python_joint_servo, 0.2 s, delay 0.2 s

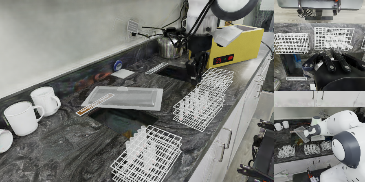R joints 13 -10 5 -148 2 138 7, 412 129 109, -2 -1 -100, -13 99 -1, 27. Camera 105 671 414, 66 -57 -49, -68 -73 -7
arm.servo_j([0.222, -0.168, 0.081, -2.581, 0.030, 2.406, 0.131])
arm.gripper.move(0.027)

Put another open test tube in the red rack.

arm.servo_j([0.234, -0.184, 0.080, -2.617, 0.044, 2.443, 0.147])
